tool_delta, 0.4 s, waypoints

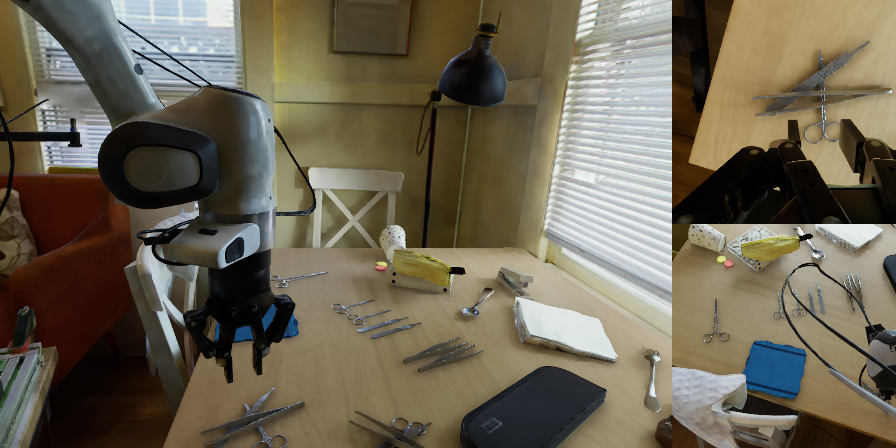R -112 332 476, 0 100 0, 90 0 44, 31. Camera 432, 1 27 96, 100 -3 0

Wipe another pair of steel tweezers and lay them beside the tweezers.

R504499496500501608501
